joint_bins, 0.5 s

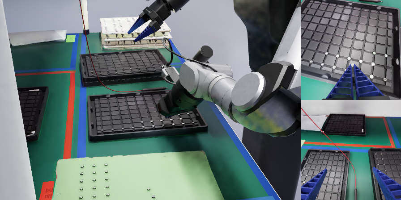R joints 34 -45 -33 -140 -61 50 -89, 328 -386 230, 81 11 -58, 12 -99 -2, 103. L joints -39 31 -71 -109 26 45 76, 252 -117 45, 20 -68 -70, -96 -28 0, 7. Camera 467 914 616, -14 -89 -44, -99 15 0

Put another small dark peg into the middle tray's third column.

128 128 128 128 128 128 128 255 121 107 121 146 130 128 133 0
